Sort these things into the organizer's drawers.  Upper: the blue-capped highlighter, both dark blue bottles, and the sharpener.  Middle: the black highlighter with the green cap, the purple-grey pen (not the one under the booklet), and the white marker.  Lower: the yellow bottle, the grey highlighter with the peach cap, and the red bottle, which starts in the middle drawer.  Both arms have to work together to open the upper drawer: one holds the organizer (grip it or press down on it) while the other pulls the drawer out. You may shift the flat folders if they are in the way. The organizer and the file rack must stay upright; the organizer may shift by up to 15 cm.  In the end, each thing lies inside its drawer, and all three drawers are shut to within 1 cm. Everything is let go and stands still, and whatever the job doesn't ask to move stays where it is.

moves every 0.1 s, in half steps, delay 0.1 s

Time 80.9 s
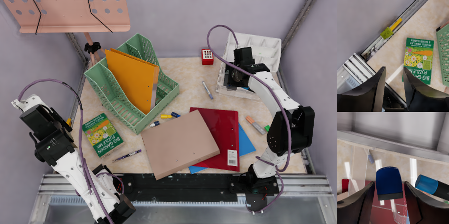C560 R567695399503578562599505490054 L394664330443558558572500570030

R502496504
R501496502
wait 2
R500484500504500503500
R500470500508500503500
R500452500513498503500
R498434501518498504500
R503404492520492503500
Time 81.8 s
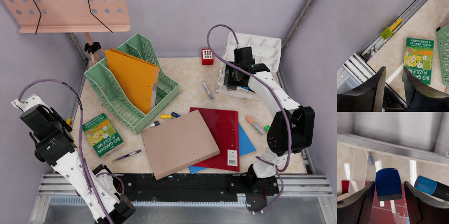C560 R567694400503577564599504489054 L394664330443558558572500570030

R507380483522484504500
R486370464518468500500
R464368444512456498500
R437406434504452498489
R418446428496454497489
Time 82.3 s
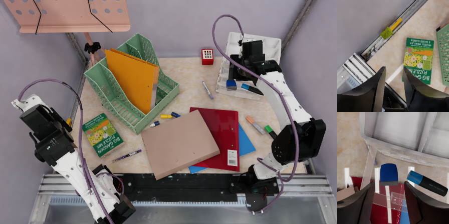C560 R567676397498570572600504500052 L394664330443558558572500570030

R403480426490456498492
R425494442490466498500
R433502444490470498495
R435508444493472499495
R424514436493468499500
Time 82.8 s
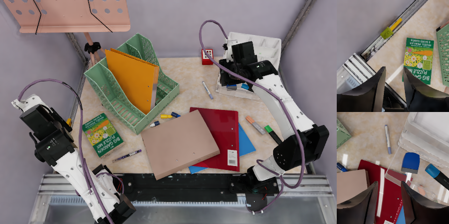C560 R553674388485572567598501521040 L394664330443558558572500570030

R436516441493474499500
R441524443492474497495
R442530444492474497495
R431540436492470497500
R444528448495476498500
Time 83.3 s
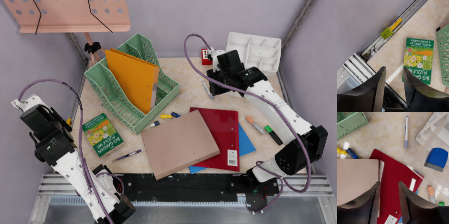C560 R541678379476576561593500536034 L394664330443558558572500570030

R444526452497476499500
R443524455498476501500
R433532449497472499500
R446526456497476499500
R447526458497476499500
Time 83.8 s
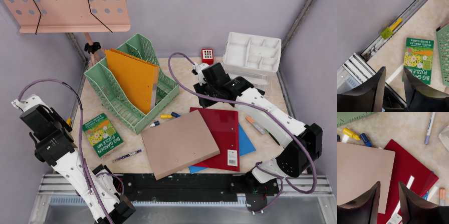C560 R529686369470579553586499550034 L394664330443558558572500570030

R445532459497476499500
R435542448496472497500
R446538456496474497500
R445542459496474497500
R443548460494474496500
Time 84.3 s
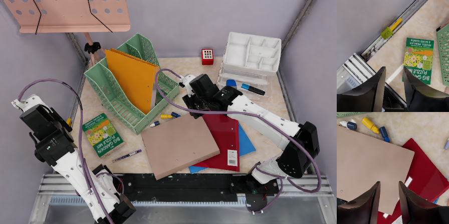C560 R519691361463580548578499563034 L394664330443558558572500570030

R433558449494470496500
R442550453494474496500
R444550452492474497500
R442548453493472499500
R432556447492468497500
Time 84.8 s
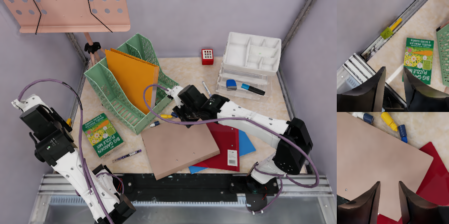C560 R510698354459582541569497573034 L394664330443558558572500570030

R446552451492472497500
R448556451491472496500
R452552455492476497500
R452554455489476497500
R457554455489476497500
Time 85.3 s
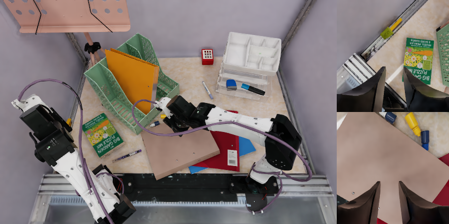C560 R500707347457583534558497582034 L394664330443558558572500570030

R466546461489480497500
R474538466492484497500
R479534473492486497500
R484534474491488496500
R490534476491490496500
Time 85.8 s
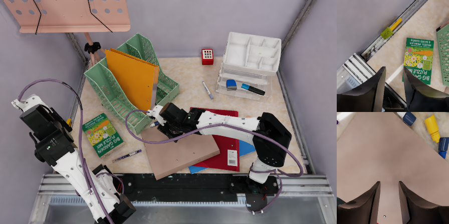C560 R495713344456585529551497586034 L394664330443558558572500570030

R490532476489490497500
R490528476489490497500
R490530476489490497500
R492526475491490496500
R491518478492490497500
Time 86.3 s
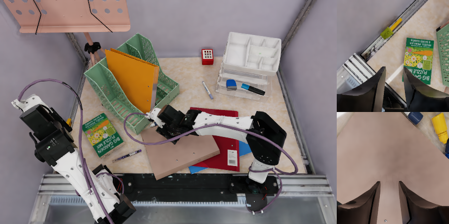C560 R494717343458587527550497587034 L394664330443558558572500570030

R492510480493492499500
R494508483493492499500
R494508483493494499500
R494508483493494499500
R494506485494494501500
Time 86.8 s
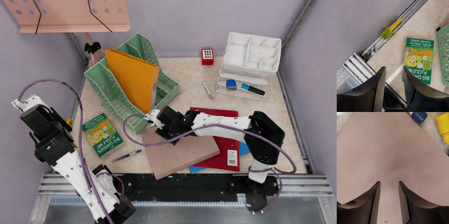C560 R494718342458587525548498588034 L394664330443558558572500570030

R496502488496496500500
R499500494
hold
hold
hold
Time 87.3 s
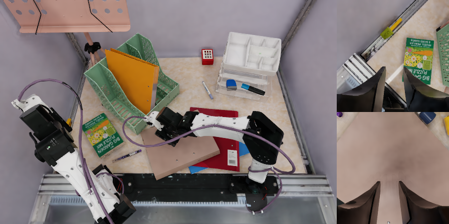C560 R493719340457588522546500589034 L394664330443558558572500570030

R503506501
R503512501
R503514501
R503518501
R503522501
R503522501
R503526501
R504528500
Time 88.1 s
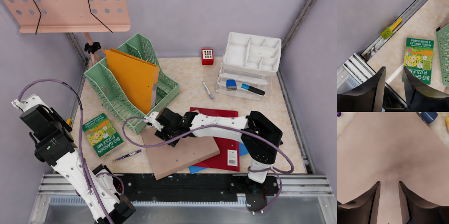C560 R493720340458588522546500589034 L394664330443558558572500570030

R503526501
R504528500
R503528501
R503526501
R503526501
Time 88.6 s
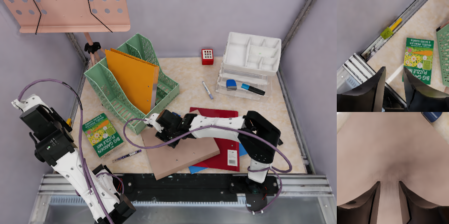C560 R493724340458588522546500589034 L394664330443558558572500570030

R503526501
R503524501
R504526500
R503526501
R506528499
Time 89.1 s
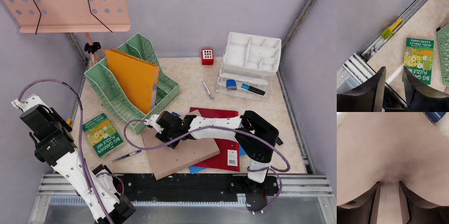C560 R492726340457588522546500589034 L394664330443558558572500570030

R508534498
R512538496
R515540494
R519540493496500493500
R523540488495500491500
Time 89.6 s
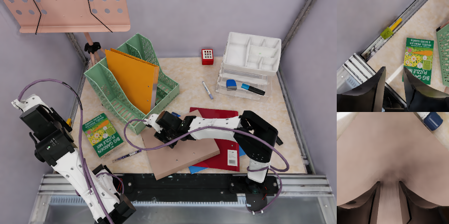C560 R490726341454585524546500589034 L394664330443558558572500570030

R525538487495500489500
R527538486493502490500
R527538486493502490500
R527538486493502490500
R500500500500500500500
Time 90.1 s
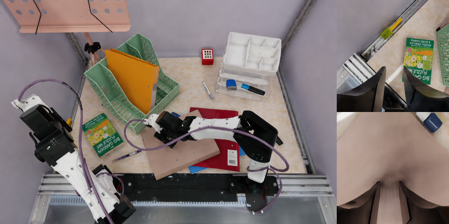C560 R490726342453585525546500589034 L394664330443558558572500570030

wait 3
R502510499
R502518499498500496500
R502526499497500495500
R502534499496500493500
R507534492495500491500
R512534485495498491500
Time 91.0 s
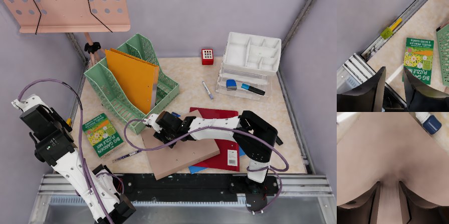C560 R489726342452584525546499589034 L394664330443558558572500570030

R526534471494498488500
R535534459493496486500
R543536448490494485500
R548536441490494485500
R553536441488494481500
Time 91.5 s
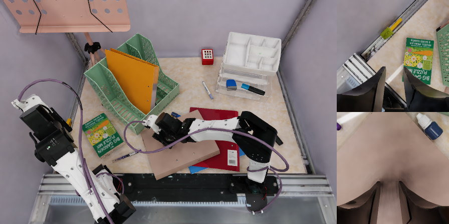C560 R487726341449582526544498590034 L394664330443558558572500570030

R554538447487496480500
R555542454487498480500
R558542455486498478500
R562542450486498478500
R565544446485496476500
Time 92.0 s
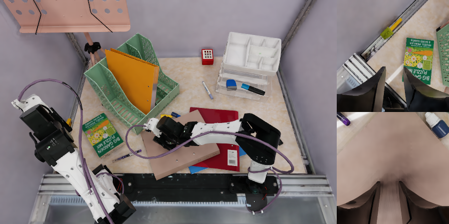C560 R487726338447581526541498591034 L394664330443558558572500570030

R566546446485496476500
R565546451484498474500
R563548456484498474500
R560548460484500472500
R561550462484500474500
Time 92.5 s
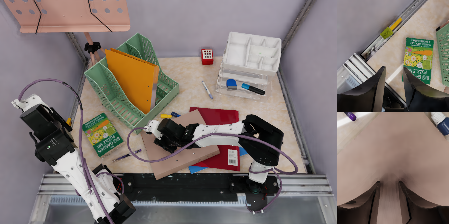C560 R488726336446580525540498592034 L394664330443558558572500570030

R561550462484500474500
R500500500500500500500
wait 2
R504504498
R504504498
R505504497
R505504497
R505504497
R505504497
R505504497
R505504497
R505504497
R505482504501500502500
R505460511504500507500
R503440519507496510500
R500422527511494512500
R492406540514490515500
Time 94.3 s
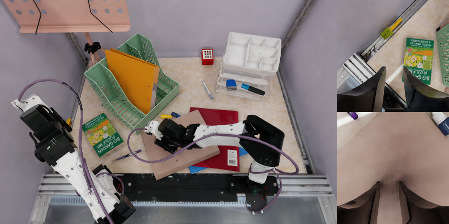C560 R489725335445580524538498593034 L394664330443558558572500570030

R483396554518488518500
R476392562523480518491
R475392560523472515491
R482420552523462510481
R488448547521454505487
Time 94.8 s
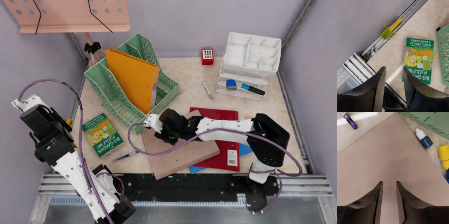C560 R487716342440577523528492596024 L394664330443558558572500570030

R493478553521448501485
R495496561521446496494
R491506570521444496488
R491508570521442496493
R489500566522440500500
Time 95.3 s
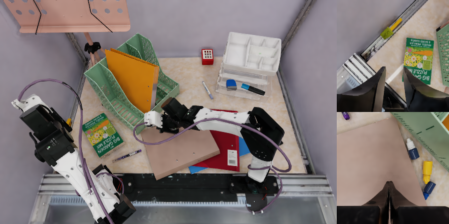C560 R488718351439578512499484599001 L394664330443558558572500570030

R488494560522440500500
R488492551522440500500
R487490545521442501500
R491486531514456502500
R494486528513466503500
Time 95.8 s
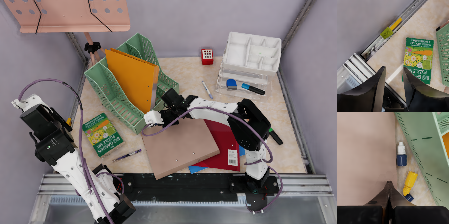C560 R486722361440580500467475591000 L394664330443558558572500570030

R493484526509474504500
R490484528507478505500
R489484531507482505500
R492484529506486504500
R494484528505486504500
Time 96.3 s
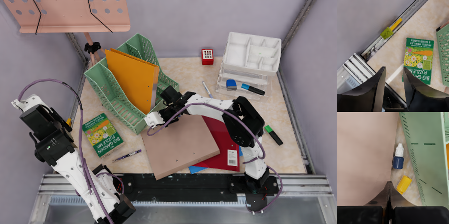C560 R485724364442581495453471583000 L394664330443558558572500570030

R494482528505488504500
R494480523503492505500
R498480517500496504500
R497478513
R496476513501500506500
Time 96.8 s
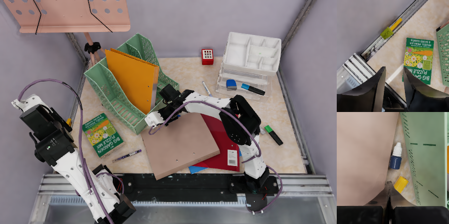C560 R485725366443582493447470580000 L394664330443558558572500570030

R496476513501500506500
R496476513501500506500
R496478513501500506500
R498484510
R499492503
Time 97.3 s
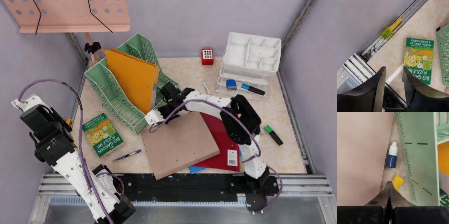C560 R484723367441581493448469579000 L394664330443558558572500570030

R499496498
R499496498
R499496498
R500496500
R498496501
R498496501
R498496501
R498496501
hold
R498496501
R498496501
R498496501
R500496500
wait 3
R495506498499500498500
R489516497497498499500
R489528497496498497500
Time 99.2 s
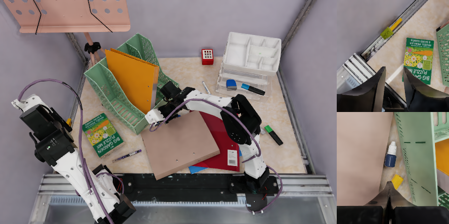C560 R484722368441580492448469579000 L394664330443558558572500570030

R492542497495498494500
R495558494491498491500
R496568493490498489500
R499564489490498489500
R502554486491498491500
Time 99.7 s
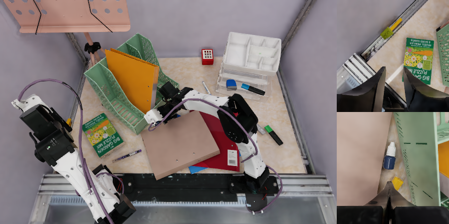C560 R484726368442581491447471580000 L394664330443558558572500570030

R503542476492498493500
R506536468492496493500
R512534453491494491500
R517534442490492489500
R521534444490494489500
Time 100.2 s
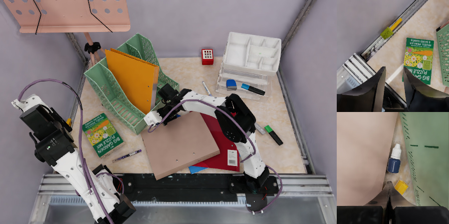C560 R484729367444582489446474580000 L394664330443558558572500570030

R520524447491494491500
R522516451492496493500
R524514450492496493500
R522516451492496493500
R519516459494496492500
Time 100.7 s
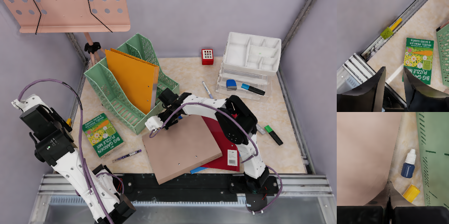C560 R485730361446583486443476579000 L394664330443558558572500570030

R519518459494496492500
R519518459491496491500
R522520455491496491500
R523520457491496491500
R522520459491498491500
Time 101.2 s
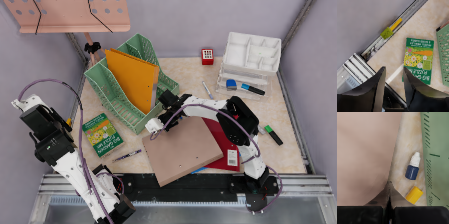C560 R486730359446583485442476578000 L394664330443558558572500570030

R520520465491498491500
R519520468494498492500
R519520468494498492500
R519520468494498492500
R516518474494500492500
